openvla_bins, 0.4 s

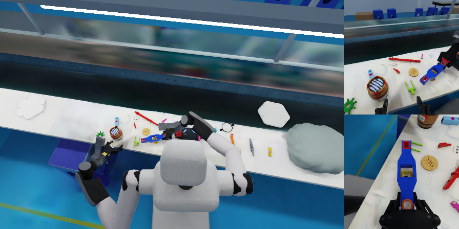R -62 159 1317, -62 48 62, -19 -86 47, 28. L -359 193 1178, 34 -39 86, 92 34 -21, 70. Camera 1297, -2 -47 -88

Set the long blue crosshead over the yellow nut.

129 130 132 128 129 127 0 128 128 128 128 128 128 255
